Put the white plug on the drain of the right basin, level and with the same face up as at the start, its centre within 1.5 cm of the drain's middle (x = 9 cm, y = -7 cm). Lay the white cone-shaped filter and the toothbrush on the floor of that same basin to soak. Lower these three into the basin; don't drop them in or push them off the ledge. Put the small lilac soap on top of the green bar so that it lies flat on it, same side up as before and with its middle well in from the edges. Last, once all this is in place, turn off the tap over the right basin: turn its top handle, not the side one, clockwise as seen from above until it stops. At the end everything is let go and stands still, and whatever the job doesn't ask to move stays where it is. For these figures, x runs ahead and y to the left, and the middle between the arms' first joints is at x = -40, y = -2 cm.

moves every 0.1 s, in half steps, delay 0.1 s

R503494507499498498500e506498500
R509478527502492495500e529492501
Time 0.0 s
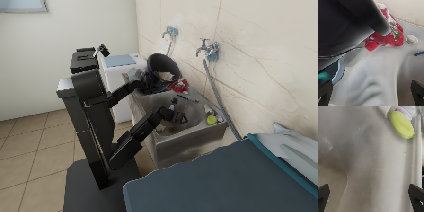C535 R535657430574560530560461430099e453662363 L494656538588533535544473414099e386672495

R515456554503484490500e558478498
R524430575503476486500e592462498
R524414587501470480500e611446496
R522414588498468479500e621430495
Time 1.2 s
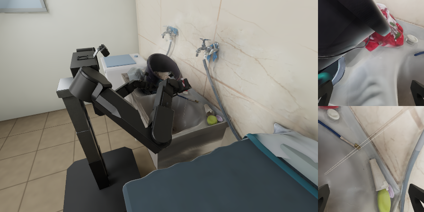C535 R541623461566550556572437472099e502616358 L494656538588533535544473414099e386672495

R548476448481508495500e516388470
R546480443485510495500e503406471
R541482447488512496500e498424475
R533488454491510499500e497444482
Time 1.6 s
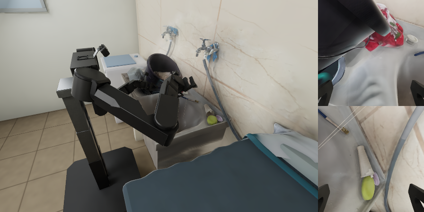C535 R549619451569556546569431479099e506593351 L494656538588533535544473414099e386672495

R524490473495506498500e498466490
R516494485e499484496
R509496496
R507496497
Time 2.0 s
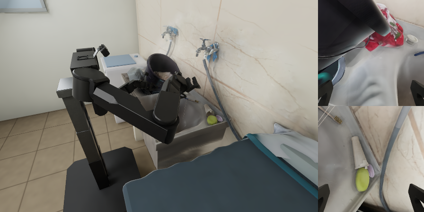C535 R551618447571557542568430480099e506587349 L494656538588533535544473414099e386672495

R507494497
R507494497
R507494497
R507496497
R506498498
R504500499
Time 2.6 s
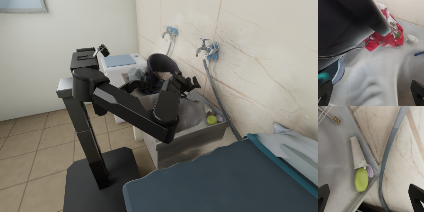C535 R552617447571556541568429479099e506586349 L494656538588533535544473414099e386672495

hold
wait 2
L505498496e502500506
L517490484502506499500e509498518
L538478461506514500500e519496537
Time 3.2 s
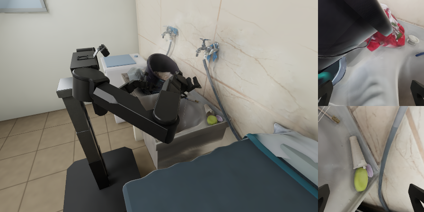C535 R553617446572556541568430479099e506586349 L494656538587533535545473415099e386672497

L557466443512520502500e533494560
L566462428514524503500e541488576
L563468416517526504500e545482585
L556480409520528507500e547476589
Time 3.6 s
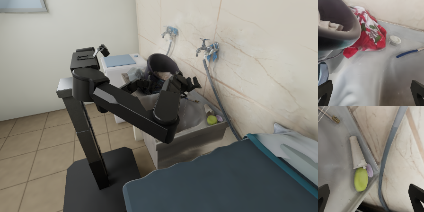C535 R553617446572556541568430479099e506586349 L503650528590533527536477409099e392670507

L544492407522528511500e549470590
L531504410524526512500e548464588
L519516419527524513500e547460585
L505530431526520516500e542458578
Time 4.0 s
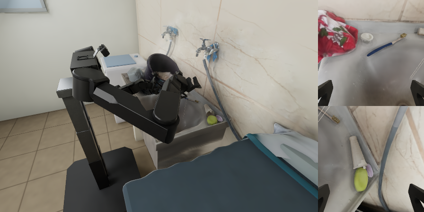C535 R553617446572556541568430479099e506586349 L511649511592536517522491403099e401664523

L495536446526518516500e538458569
L490538459523516514500e531460561
L487536473520510513500e526464548
L487530484517508510500e519472536
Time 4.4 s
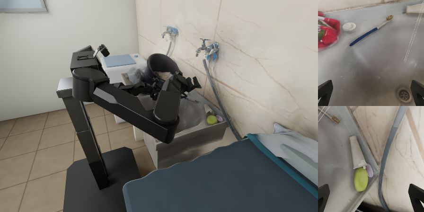C535 R553617446572556541568430479099e506586349 L510655502589543514512506401099e407657535

L492520490511506506500e510482524
L496514500506502504500e503490514
L500506500
L500504500
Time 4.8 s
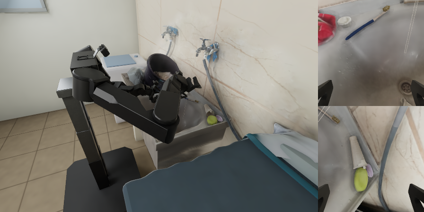C535 R553617446572556541568430479099e506586349 L508658500588545514510511401099e409654539

L500504500
L500504500
L501504502
hold
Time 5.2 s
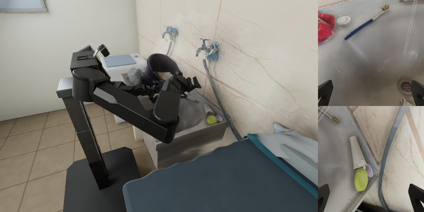C535 R553617446572556541568430479099e506586349 L508658500588545514509512401099e410654539

hold
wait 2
L512496504503506507500
L524490506506512515500
L550476517511520522486
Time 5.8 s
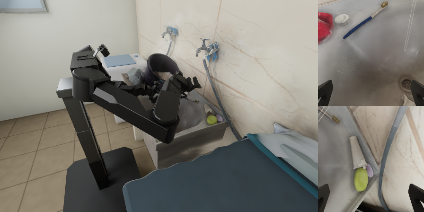C535 R553617446572556541568430479099e506586349 L509658500586549512506515401099e412651541

L564470520515528531486
L575464530517528532483
L575464530517526532491
L573472527517526536485
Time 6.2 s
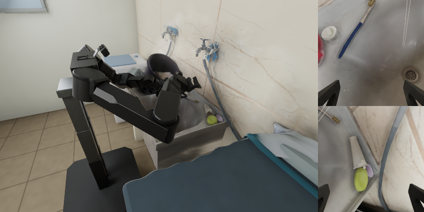C535 R553617446572556541568430479099e506586349 L519654502576565501483522404081e424639549

L574476522515528537490
L580472522516526535485
L578474512515528537490
L580482507512526536486
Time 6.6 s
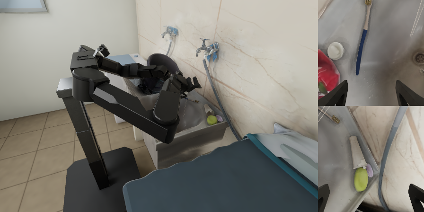C535 R553617446572556541568430479099e506586349 L534647508553585497453526416057e443618552

L582488512512524536491e603386446
L561520506508514525494e577422450
L544542508507502512500
L513556495501500508500
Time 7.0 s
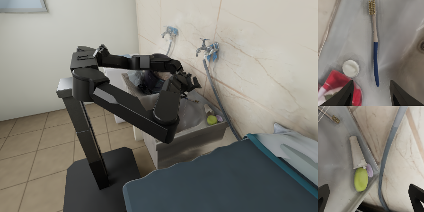C535 R553617446572556541568430479099e506586349 L547645511536593498436523426045e459600545

L507546484499500507500
L503530475
L503526471
L500520474
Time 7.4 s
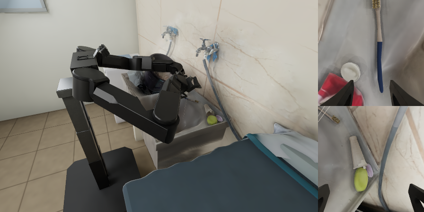C535 R553617446572556541568430479099e506586349 L549650513533594499437521426045e461600543

L498516475
L498516473
L497514471
L497514471
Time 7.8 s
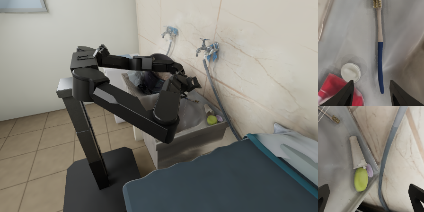C535 R553617446572556541568430479099e506586349 L549651513533594499437521425045e461600542

L497512477
L499506487
hold
hold
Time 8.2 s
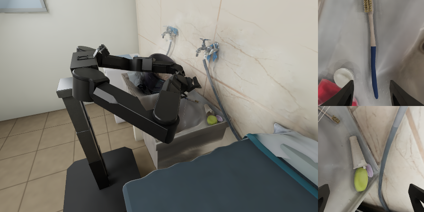C535 R553617446572556541568430479099e506586349 L549653510532595497436520426045e462601541

hold
L505520496500498500491
L511538496500498500491
L511554496501496502487
L511556500501496502491
L509544505501496502495
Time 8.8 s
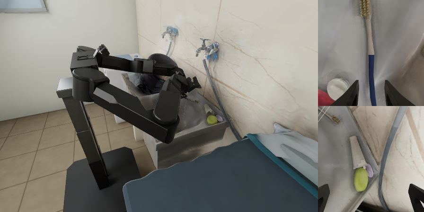C535 R553617446572556541568430479099e506586349 L552660508534594497436521426030e463603538

L507532508
L507520508
L504516505
L502514506
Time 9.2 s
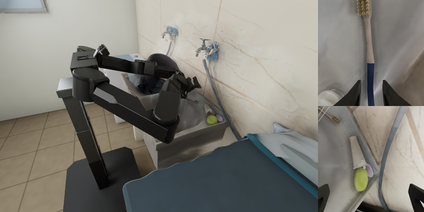C535 R553617446572556541568430479099e506586349 L553665508533594498437521425027e465604534

L502512506
L501510504501500502489
L501508504501500502489
L501504504500498500487
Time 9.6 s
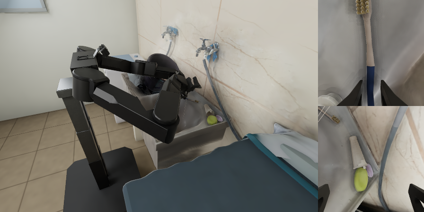C535 R553617446572556541568430479099e506586349 L554667508533594498437520425019e466605533

L502502506500498500494
L500502504500500500487
L500502504500498500489
L500500504500498500491
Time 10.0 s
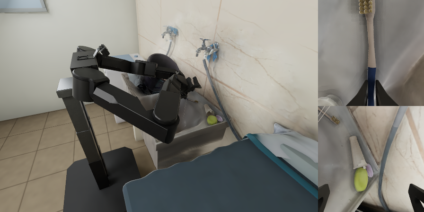C535 R553617446572556541568430479099e506586349 L554668508533594497437520425009e466605533

L500500504500500500491
L499500503500500500491
L488474498
L479446491
L472418464
L472400447495500493491
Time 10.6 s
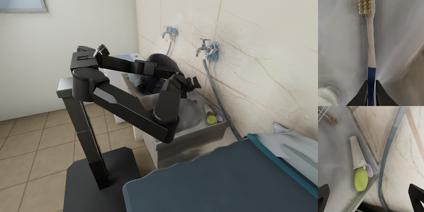C535 R553617446572556541568430479099e506586349 L550664507530595501437521425009e465605535

L486426454493504492491
L500458472491506493491
L503480503495498498491
L506482509495496498491
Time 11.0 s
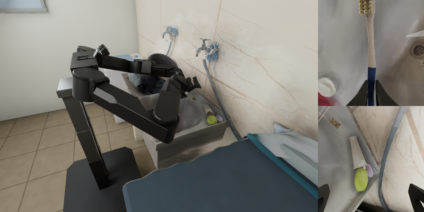C535 R553617446572556541568430479099e506586349 L547655500532595500435522427009e463605538

L505482507494498496491
L505482507495498498491
L504486511
L504490509
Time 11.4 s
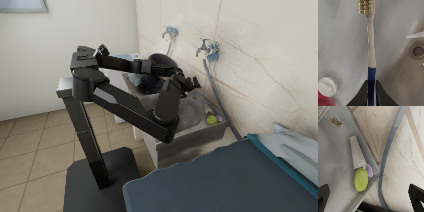C535 R553617446572556541568430479099e506586349 L547654500532595499436521426009e463605538

L502492506
L502492506
L503494501
L502494499
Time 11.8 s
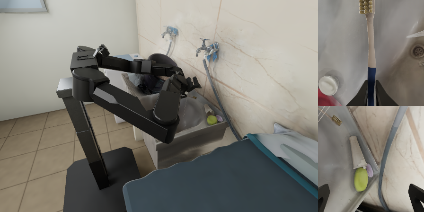C535 R553617446572556541568430479099e506586349 L547654501532595498437520425009e462605539

L502496499
hold
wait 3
L501508491499502498491e501502497
L499528466503512497491e506502489
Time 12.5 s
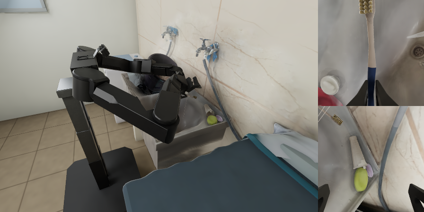C535 R553617446572556541568430479099e506586349 L548653501533594498437521426009e462604539

L493560434507526495491e516504474
L478600401512540497491e524506458
L459626372514552497491e531510442
L440640360513558499491e534514435
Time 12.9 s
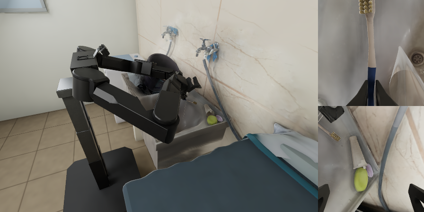C535 R553617446572556541568430479099e506586349 L548660493538592493429524434009e464604536

L414650371510560504491e530518434
L397650384507562508491e525522434
L387642401506558510491e521522435
L391622423506550510491e517520441
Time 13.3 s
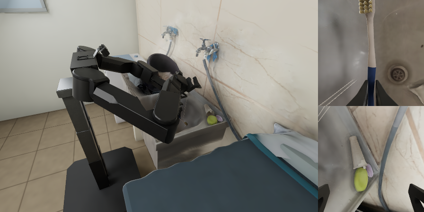C535 R553617446572556541568430479099e506586349 L538683469536591480410528465009e470605525

L405596446506540510491e513518452
L430566466506526509491e508516467
L458542480505516507491e504512479
L473526487503510503491
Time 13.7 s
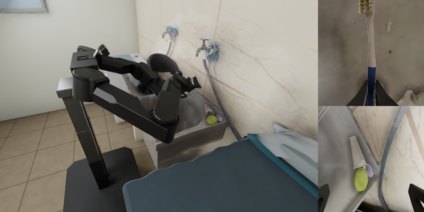C535 R553617446572556541568430479099e506586349 L524699459525593473403523488009e472607518

L480522487505506502491
L478522487505506502491
L478522487503506503491
L478522487503506503491
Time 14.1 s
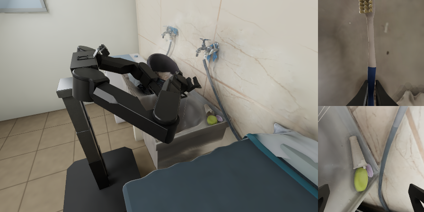C535 R553617446572556541568430479099e506586349 L523699458525593473403523489009e472607518

L482518492503506503491
L490510496
L498504501
hold
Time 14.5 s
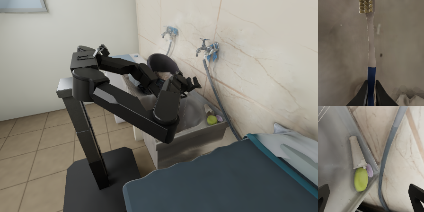C535 R553617446572556541568430479099e506586349 L521701457523594473403522492009e472608516

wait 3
L497526497
L495550493
L490568491
L493570494
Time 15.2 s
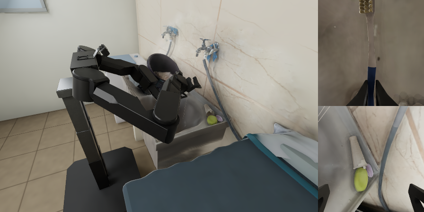C535 R553617446572556541568430479099e506586349 L519707455522594473403522494009e472611513

L504550505
L509536511e488532487
L507522512e490524497
L507512497494490500491
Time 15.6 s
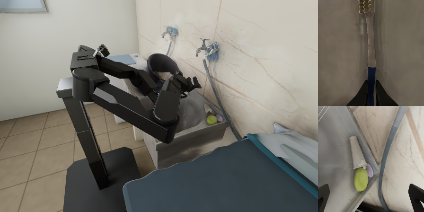C535 R553617446572556541568430479099e506586349 L518718456522595476402522496009e471618508

L512500493493494499491
L511498491495496498491
L510500492496496500491
L510500492496496500491
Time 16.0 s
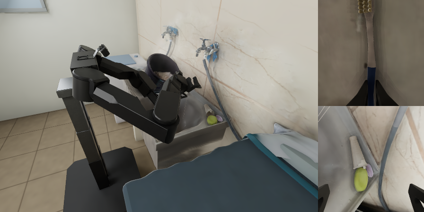C535 R553617446572556541568430479099e506586349 L518719456521594475402521495009e470619508

L510500492497494497515
L510500492497494497515
L508500493497496497512
L499502492
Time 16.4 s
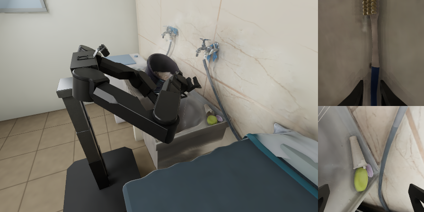C535 R553617446572556541568430479099e506586349 L519719456523594475403522494021e471619507

L499502492
L499502492
L499502492
L497498493
L496494495
L495482498
L493472503496496501500
L496456512494496500500e491490553
